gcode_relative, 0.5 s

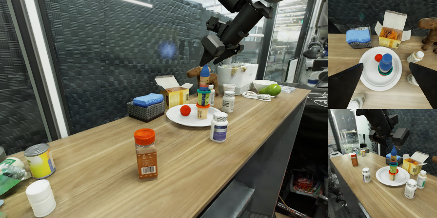R 541 30 212, 65 3 -76, 4 -100 -1, 86. Camera 214 554 277, 68 -64 -36, -69 -72 -2

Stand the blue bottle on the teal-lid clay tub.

G91 G1 X-6.2 Y-0.4 Z16.8 A0.0 B0.0 C0.0 S85.8
